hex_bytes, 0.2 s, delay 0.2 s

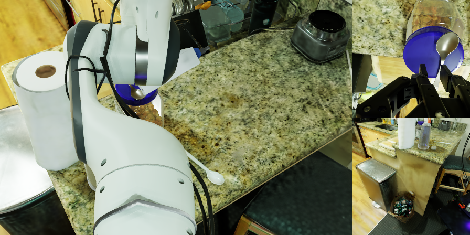R -76 602 621, -13 92 38, -83 12 -55, 24. Camera 839, 1 78 63, 100 -2 0

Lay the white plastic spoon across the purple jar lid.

9677AD80E7C87C97F1BBA
